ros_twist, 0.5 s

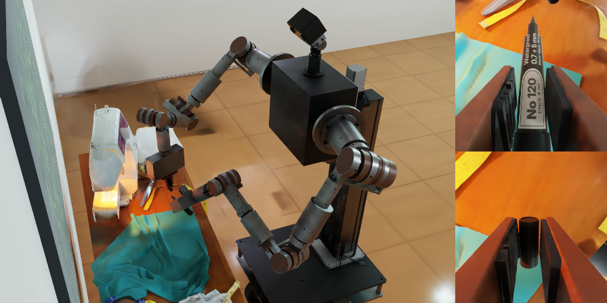R 582 -133 81, -1 3 -100, -92 -38 0, 13. L 566 -3 85, 21 -68 -70, -96 -29 0, 18. Base. Camera 934 1397 1297, -30 -77 -56, -93 36 0

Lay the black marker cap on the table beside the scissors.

right_twist: {linear: {x: -0.026, y: -0.002, z: -0.033}, angular: {x: 0.00, y: 0.00, z: 0.00}}
right_gripper: {position: 0.000}
left_twist: {linear: {x: 0.014, y: 0.043, z: -0.032}, angular: {x: 0.01, y: -0.01, z: -0.13}}
left_gripper: {position: 0.000}
cmd_vel: {linear: {x: 0.000, y: 0.000}, angular: {z: 0.000}}
